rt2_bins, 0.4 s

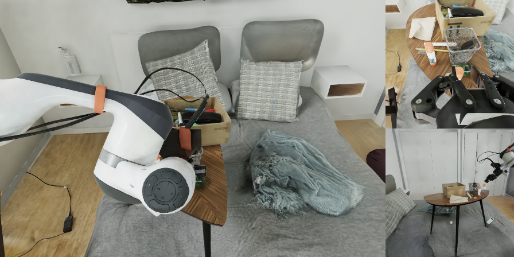R 686 -236 131, 38 68 -62, 88 -47 3, 37. Camera 462 -728 652, 38 72 -58, 88 -47 0

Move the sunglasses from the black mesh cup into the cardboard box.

0 138 144 139 81 134 160 148
